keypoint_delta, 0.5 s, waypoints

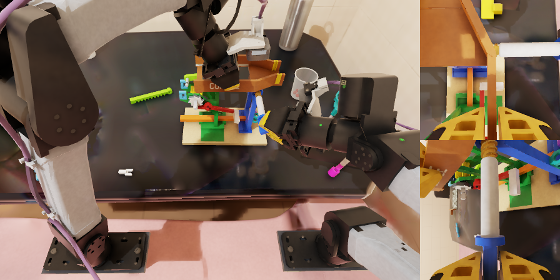R 121 378 302, -71 47 53, 55 84 -1, 10. L 56 343 395, 50 87 0, 0 0 -100, 6. Camera 547, 0 82 57, 100 0 0

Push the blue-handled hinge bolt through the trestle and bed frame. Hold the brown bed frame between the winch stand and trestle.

R497502504511501512500485512 L500500500499500506499500495
